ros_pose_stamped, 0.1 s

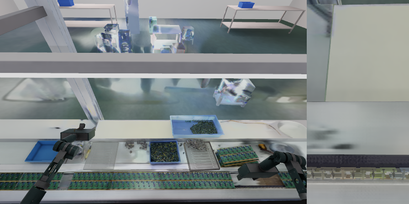R 340 -553 45, 0 0 -100, 0 -100 0, 80. L 607 416 152, 75 2 -66, 0 -100 -3, 80. Base. Camera 106 -2 893, 71 -2 -70, -1 -100 1
right_pose: {position: {x: 0.3395, y: -0.5531, z: 0.0446}, orientation: {x: -1.000, y: 0.002, z: 0.002, w: 0.001}}
right_gripper: {position: 0.0798}
left_pose: {position: {x: 0.6067, y: 0.4155, z: 0.1522}, orientation: {x: -0.910, y: 0.008, z: -0.414, w: 0.014}}
left_gripper: {position: 0.0798}
base: {forward: 0.0000, left: 0.0000, turn_left: 0.000}

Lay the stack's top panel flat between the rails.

right_pose: {position: {x: 0.3412, y: -0.5542, z: 0.0547}, orientation: {x: -1.000, y: 0.002, z: 0.003, w: 0.001}}
left_pose: {position: {x: 0.6066, y: 0.4157, z: 0.1522}, orientation: {x: -0.910, y: 0.007, z: -0.414, w: 0.014}}
